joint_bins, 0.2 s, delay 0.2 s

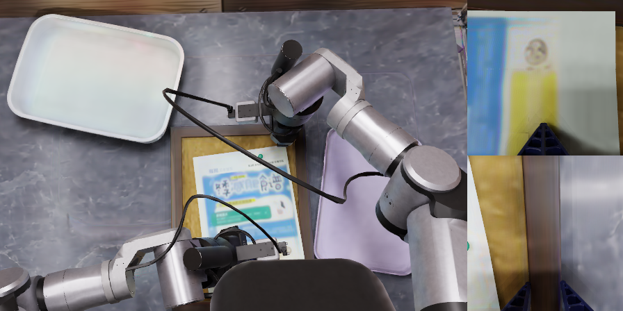R joints -72 -23 63 -47 -74 70 -142, 462 -75 29, 0 18 -98, 100 0 0, 25. L joints -26 41 -65 -125 32 61 94, 181 -17 28, 7 -53 -84, -99 -13 0, 0. Camera 132 30 1123, 24 -1 -97, -4 -100 0

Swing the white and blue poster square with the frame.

128 128 128 128 128 128 128 0 126 133 128 129 136 122 136 0
